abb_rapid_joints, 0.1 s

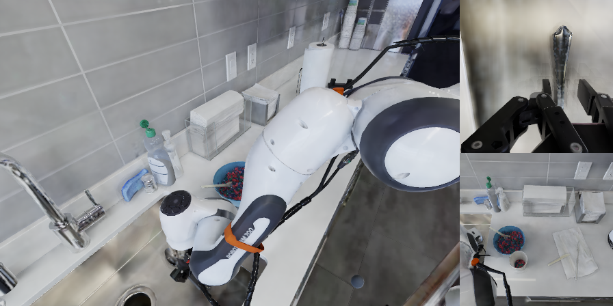R joints 32 60 12 -90 -21 150 35, 488 465 -136, 2 1 -100, -35 94 1, 36. Camera 156 507 584, 67 -39 -63, -53 -85 -4
MoveAbsJ [32.0,59.7,12.0,-89.7,-20.8,149.6,34.7], vmax, fine, tool0;
g_MoveTo 35.8;

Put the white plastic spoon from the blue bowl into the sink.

MoveAbsJ [30.2,51.0,13.9,-96.0,-19.5,145.8,34.0], vmax, fine, tool0;
g_MoveTo 36.4;
